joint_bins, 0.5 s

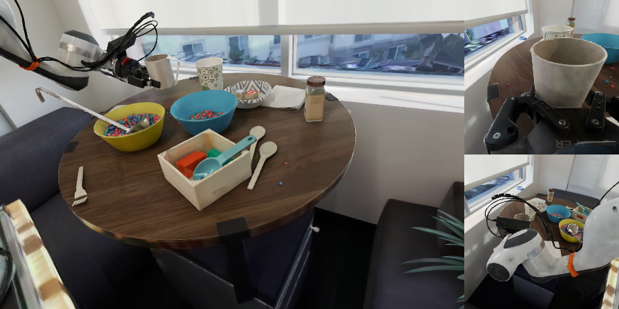R joints 69 49 -39 -92 -47 112 -55, 645 222 51, 48 -82 -31, -86 -51 0, 80. Camera 227 -583 354, 51 62 -60, 71 -70 -11

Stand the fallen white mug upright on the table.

128 128 129 128 127 128 129 115
